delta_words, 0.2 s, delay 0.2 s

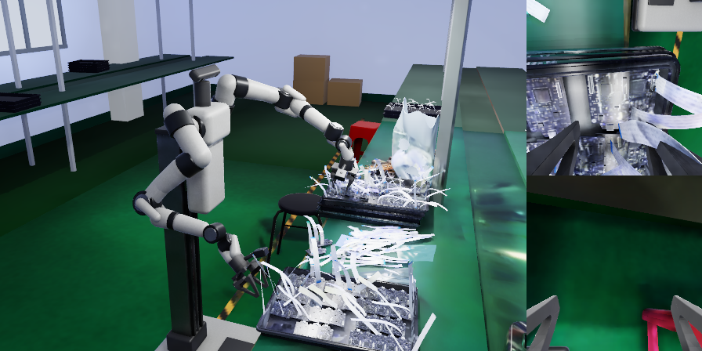R -9 898 1360, 65 65 -38, -32 -21 -92, 89. L 315 717 1816, -16 99 6, -92 -17 34, 51. Base. Camera 846, 0 34 94, 100 0 0

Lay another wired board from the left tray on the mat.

R right 0 tipaway 0 close 1 L left 7 down 27 away 5 tipaway 1 ccw 2 tipleft 3 open 4 B500500500
